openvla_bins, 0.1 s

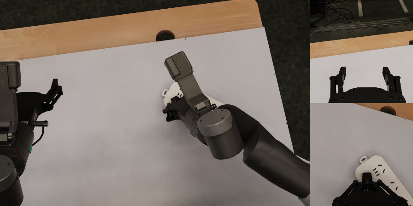R 46 -5 1030, -26 -24 93, 88 -45 13, 0. L -236 -37 889, 0 -62 78, 100 1 1, 72. Camera 1050, 0 -28 -96

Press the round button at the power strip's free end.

127 124 125 127 128 127 0 128 128 128 128 128 128 255
